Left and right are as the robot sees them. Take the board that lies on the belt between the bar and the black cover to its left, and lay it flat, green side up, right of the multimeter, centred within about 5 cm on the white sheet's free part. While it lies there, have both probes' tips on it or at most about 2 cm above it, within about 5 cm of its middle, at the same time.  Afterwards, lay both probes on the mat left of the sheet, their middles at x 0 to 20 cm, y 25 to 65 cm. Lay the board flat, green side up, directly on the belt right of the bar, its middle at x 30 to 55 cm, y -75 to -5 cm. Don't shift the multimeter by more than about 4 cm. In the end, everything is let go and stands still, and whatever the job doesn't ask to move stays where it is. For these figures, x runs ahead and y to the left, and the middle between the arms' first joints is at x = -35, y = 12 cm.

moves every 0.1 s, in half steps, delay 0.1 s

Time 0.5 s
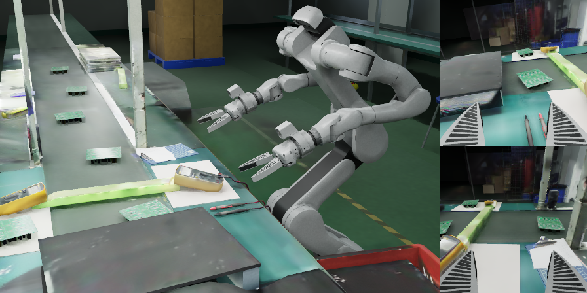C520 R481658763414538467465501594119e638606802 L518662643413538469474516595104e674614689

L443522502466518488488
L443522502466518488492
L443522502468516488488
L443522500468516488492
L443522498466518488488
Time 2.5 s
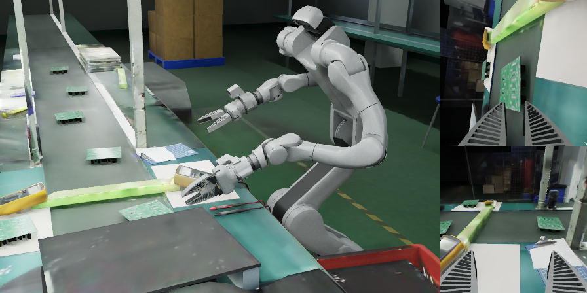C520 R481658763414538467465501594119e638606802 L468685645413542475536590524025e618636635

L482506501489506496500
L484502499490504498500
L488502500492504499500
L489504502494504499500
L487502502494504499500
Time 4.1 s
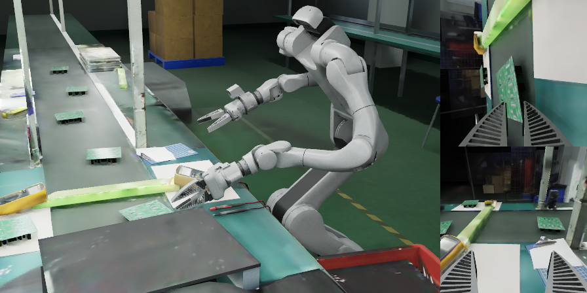C520 R481658763414538467465501594119e638606802 L460690644413542475541591510025e608637634

L470514497
L470508497
L470508497
L476504498
L484502499
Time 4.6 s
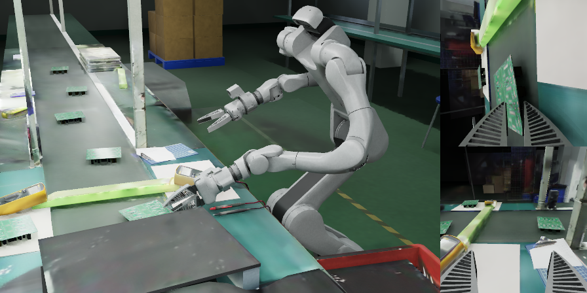C520 R481658763414538467465501594119e638606802 L453693642413542475541591510025e604638636

L491502503502500502474
L495502503502500502474
L499504504502500500491
L501508504502502498491
L501508504502502498491
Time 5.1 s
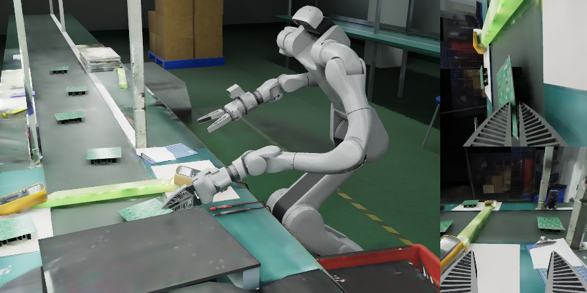C520 R481658763414538467465501594119e638606802 L452692642412540475539592510009e603639636

L503496509502500502491
L504484511501500508491
L510464514497500518492
L512448514494500523493
L513442517494500525495
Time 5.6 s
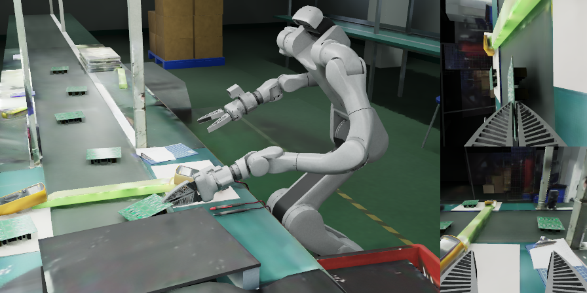C520 R481658763414538467465501594119e638606802 L452684645408529475528596507002e606640637

L512438514493498527500
L509450508496498522500
L508468503498498514500
L504484499499500506498
L502494498
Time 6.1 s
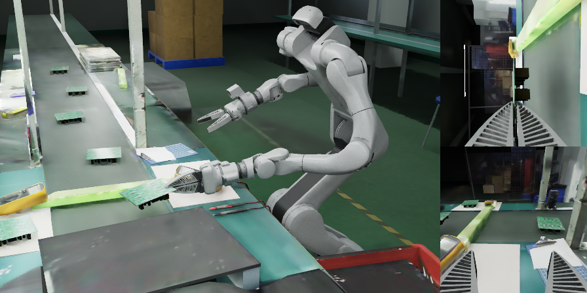C520 R481658763414538467465501594119e638606802 L454674647405514474513599504002e610641640

L500496498
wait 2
R497500504500498500495 L503494507
R497500508500496500495 L505492517
R495500507500496500491 L511486532500504500498
R495500507500496500494 L515480545498506500498
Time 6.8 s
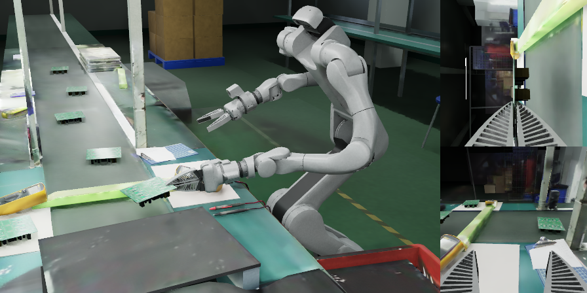C520 R481658765414538466463501593110e638607804 L455672651404513475513599504002e611641640

R490500512500494500481 L517478554498508500498
R487502518500490500484 L519476554500508500498
R487500518500488500477 L519474554500508500498
R487500518500490500485 L519476556500508500498
R484500520500490500477 L519478556500506500498
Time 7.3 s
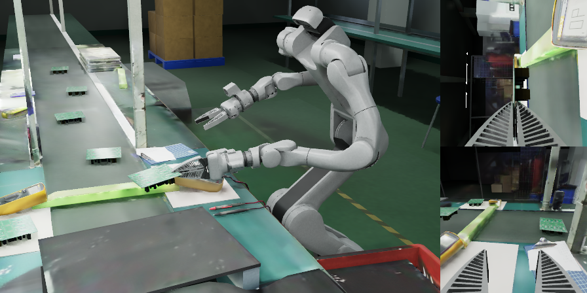C520 R478658769417538459456501590074e634612808 L459666665402513483513599503002e613641641

R484500520500488500485 L519478556498506500498
R485500518500488502478e473520538 L519480556500508500498
R484500520500490502485e473518538 L519480556500508500498
R487498514502492502488 L520484560500508498498
R491496507500494500495 L520486560500508498498
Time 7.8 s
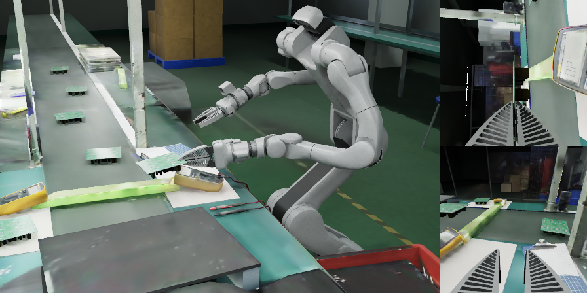C520 R475659775421539452448500586039e628617815 L464661681401514490514599501002e615643643

R493494505500496500491 L518488560500508500498
R493498507500496500494 L518490560500508500498
R495500503 L518494562500508500498
L519496564500508500498
L519498564500508500498
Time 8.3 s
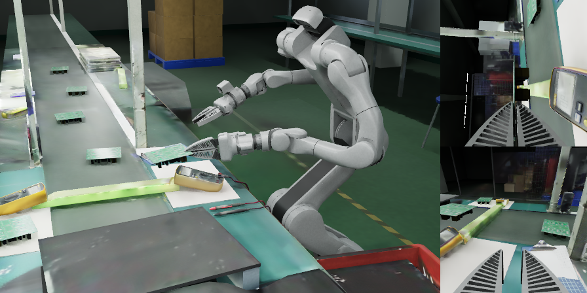C520 R474658776422539450446500584030e626618817 L469659696401514497514599500002e616644647

L519498566500508500498
L517500566500508500498
L517502564500508500498
L519502564500508498498
L519504564500508498498
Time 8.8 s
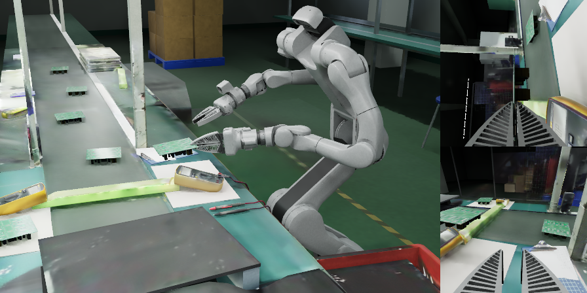C520 R474658776422538450446500584030e626618817 L473659713401514504514599499002e618647653

L518510562500508500498
L518516562500508500498
L516524558500508498498
L515532553500508498498
L513544543498508498498
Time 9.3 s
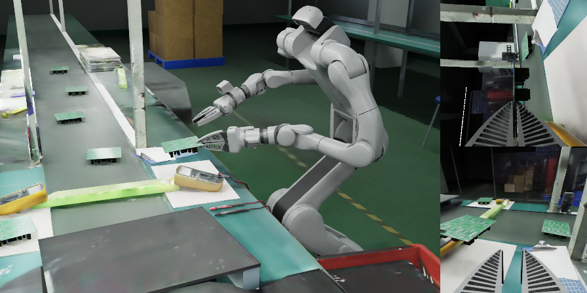C520 R474658776422538450446500584030e626618817 L478664727402515511515599498002e619649658

L510554534499508496498
L508564524501506496498
L505566517501504496498
L503542509
L501534504499502496498
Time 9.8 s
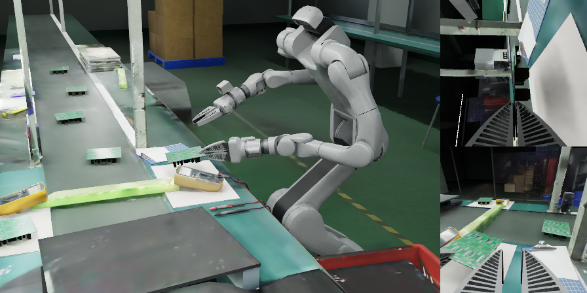C520 R474658776422538450446500584030e626618817 L479677733403518516518598497002e618650660

L501538504
L502538502
L502532502501500496514
L502528500499500494507
L502522500
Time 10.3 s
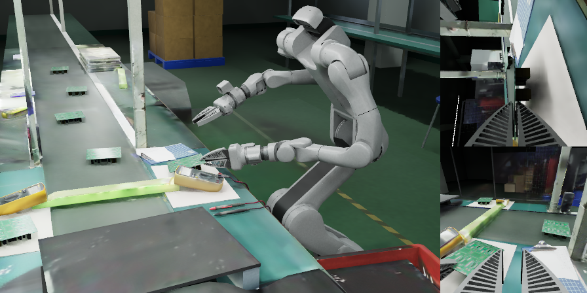C520 R474658776422538450446500584030e626618817 L480685733404521516521598496010e618650661

L502520500499500496500
L502516500
L502514500501500496506
L502514500501500496506
L502514500
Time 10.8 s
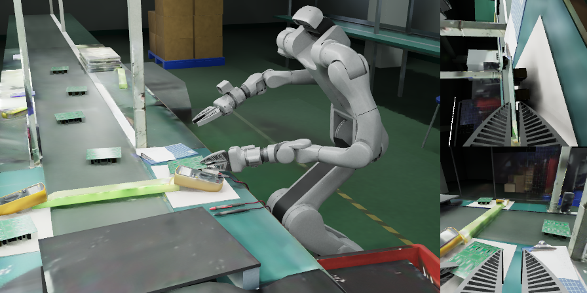C520 R474658776422538450446500584030e626618817 L480688733404523516523597496013e618650661

L502516500
L502514500501500496508
L502510500500500498508
L502506500
L502504500
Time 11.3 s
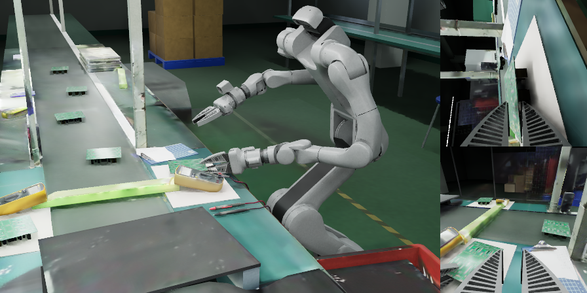C520 R474658776422538450446500584030e626618817 L481690733404524516524597495020e618650661

hold
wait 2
L508502499
L515500496
L530496491
L543492485
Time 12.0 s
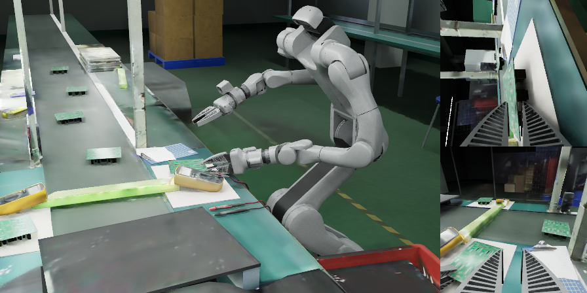C520 R474658776422538450446500584030e626618817 L484690733405524517524597496020e621649659

L544488469505498497500
L538482456509498497500
L531478449511498496500
L526476446513498496500
R501500492 L524474445513496496500
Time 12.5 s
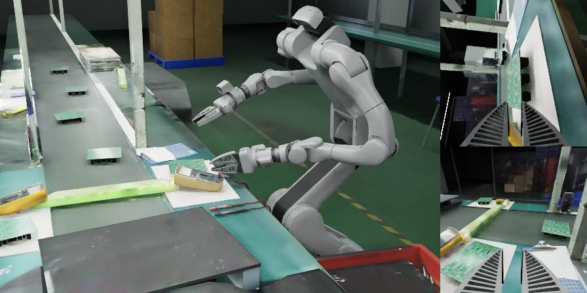C520 R474658776422538450446500584030e626618817 L492685722405525517526596505020e629642651

R504502487 L525476448513496496500
R507504469502496498500 L525476448515496494500
R509508459 L523476447517496495500
R513510449502496498500 L523476449523492496500
R513508447502496498500 L525480451525490494500
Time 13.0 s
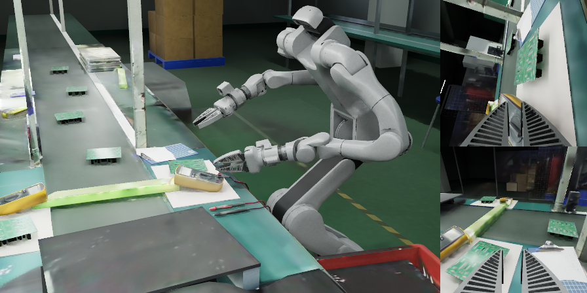C520 R476660768424540449444500583030e626619817 L496678706405526515529593523020e637633640

R513508447503494496500 L524484457528486493500
R513508445503494496500 L523486461532484493500
R512506443 L520492465534482494500
R510506443502496498500 L517494471532482493500
R510506445502494498500e483510515 L514496476531480495500
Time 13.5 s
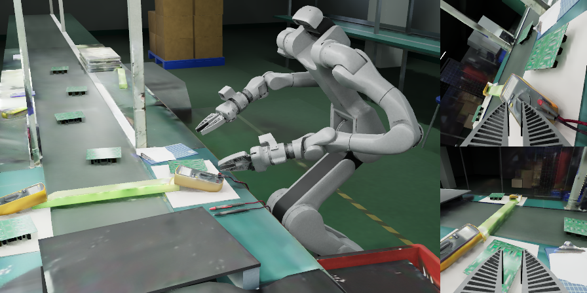C520 R479662754427543446441501581030e624620818 L500675695405529508528581552020e644626639

R510504445502494498500e481512517 L512496478533480498500
R512506443504494499500 L510498479533478498505
R511504445504494499500 L509498481533478498505
R510504445 L507498481533478500500
R510504445502496500500 L509498481533478500500
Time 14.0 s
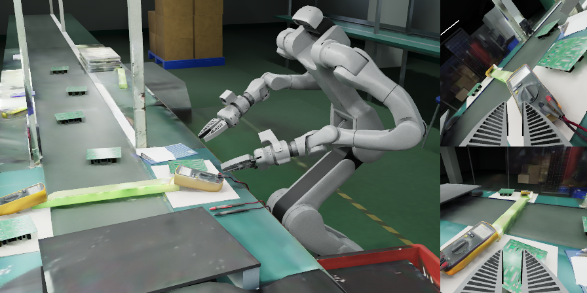C520 R483665740431546444437501578030e619624820 L502674689404529498517561577024e652626646

R510504445502494498500 L510502477533478500500
R507502446502494498500 L508502475530478501500
R505502446 L511504471530478501500
R507502446504496501500 L512508468530476501500
R507504446504494499500 L514512464530476503500
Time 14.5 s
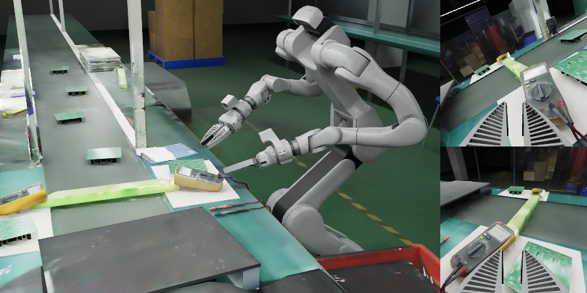C520 R486668725435549442434501575030e613631819 L505675682406531487499537593024e658626655

R505500446 L515516458530476503500
R505500446502496500500 L519520450528478503505
R505504446 L519522447526478502505
R503504448504496501500 L522526445520482501500
R505504448504496501500 L520528443516486501500
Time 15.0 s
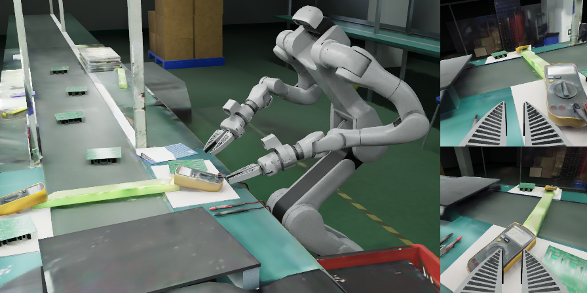C520 R490669711439551440430501571030e605639814 L509679668408532476480514597028e664624663

R503504448502496500500 L519528447514488500500
R503504448502496498500 L521528449512490500500
R502502454 L518528452510490500500
R501498462502498500500 L517524460508492499500
R501502468 L512518468506494499500
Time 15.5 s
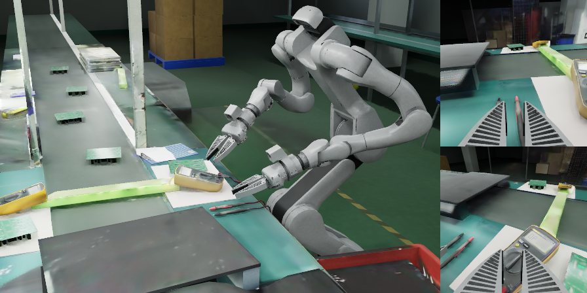C520 R492671698442554438427501569030e598645806 L513686654411535471470503595028e666622664

R500500474 L510518475
R502500478502498500500 L507516483504498501500
R501500482 L506516487504496501500
R499498484 L504512489
R500500488 L502510490
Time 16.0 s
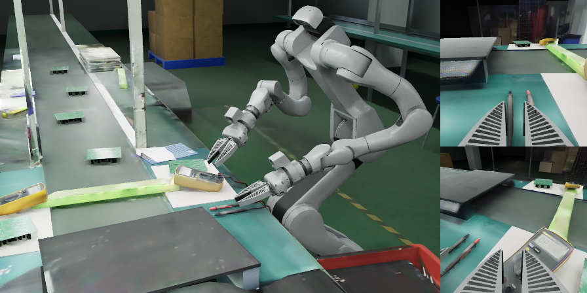C520 R493672693443554438426500568030e595647802 L516690649412536469467501594028e667622665

R500500490 L501506492
R502500490 L501506496502498500500
R500500490500500500500 L500508498
R500500490e487506494 L498508498
R502498490 L498508500
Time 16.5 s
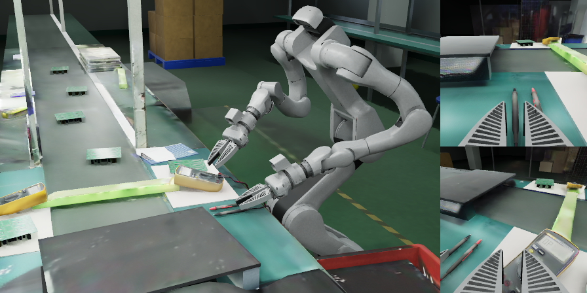C520 R493672691443555438427500568030e594648800 L516691647412536468466500594028e666622665

R503498494 L498504502
R505500497
R505500497
R505500497
R503500496
hold
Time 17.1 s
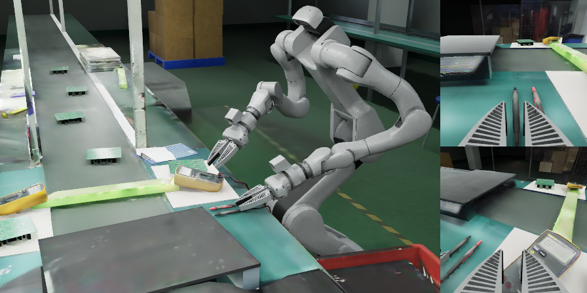C520 R493672690443555438426500568030e593648800 L516692647412536468466500594028e666623665

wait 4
L500504502
L498508502
L496508501
L496504501
L498506500
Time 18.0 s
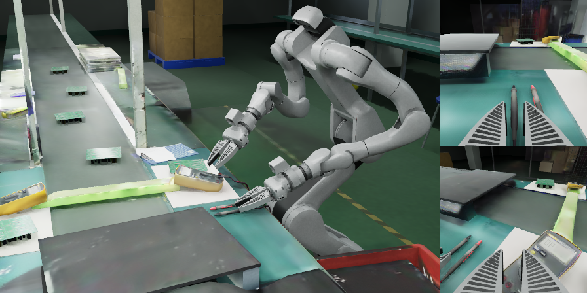C520 R493672690443555438426500568030e593648800 L515694648412536468466499594028e665624665

L500508500
L500510500
L498504500
L498504498
L498506500
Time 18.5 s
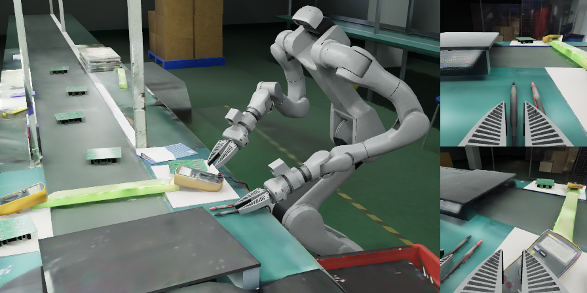C520 R493672690443555438426500568030e593648800 L515696648412536468466499594028e665624666

L500510500
L500500500
L500500500500500500500
hold
hold
L502500498500500500471
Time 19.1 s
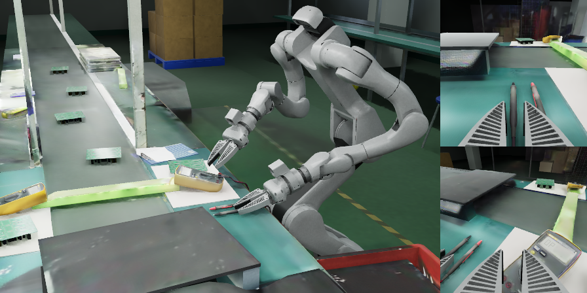C520 R493672690443555438426500568030e593648800 L515696648412535468466499594028e664625666

L502500498500500500471
L500500500500500500489
L500500498500500500490
L500500498500500500490
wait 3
L500492498
L500486498498502500490
